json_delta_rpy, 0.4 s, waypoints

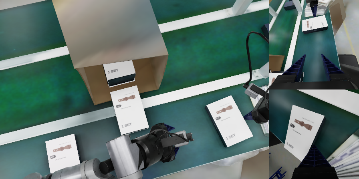R 256 -481 26, 3 43 -90, 51 -78 -35, 0. L 246 -186 96, 13 -70 -70, -99 -4 -14, 59. Camera 183 -20 984, 29 -8 -95, -25 -97 0

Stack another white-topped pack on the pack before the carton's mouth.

{"right": {"position": {"x": 1.5, "y": 58.5, "z": -0.9}, "rotation": {"roll": 5.9, "pitch": -1.6, "yaw": 2.2}}, "left": {"position": {"x": -1.0, "y": -1.0, "z": -11.5}, "grip": 0.58}}
